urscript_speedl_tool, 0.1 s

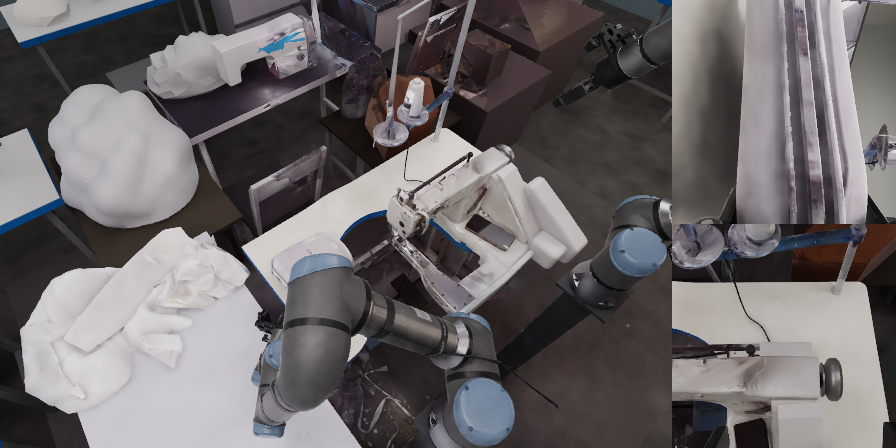R 594 638 859, -31 86 41, 79 -1 62, 87. L -105 1132 553, 33 10 94, 0 -99 11, 63. Camera 1201, -1 81 58, 100 1 0

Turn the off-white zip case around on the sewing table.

speedl(in_tool([0.000, 0.000, 0.000, 0.00, 0.00, 0.00]), a=5) # right
rq_move(0) # right
speedl(in_tool([-0.004, -0.005, -0.024, 0.00, 0.03, 0.01]), a=5) # left
rq_move(17) # left
